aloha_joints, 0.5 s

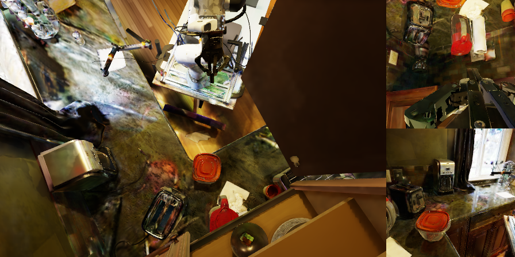R joints 20 -67 5 -128 4 111 2, 274 146 604, 69 30 -66, -38 93 3, 0. Camera 650 207 1396, -21 -8 -97, -34 94 0
[0.341, -1.174, 0.080, -2.242, 0.069, 1.941, 0.032, 0.01]

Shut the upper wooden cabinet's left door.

[0.316, -1.292, 0.186, -2.216, 0.075, 1.751, 0.140, 0.00]
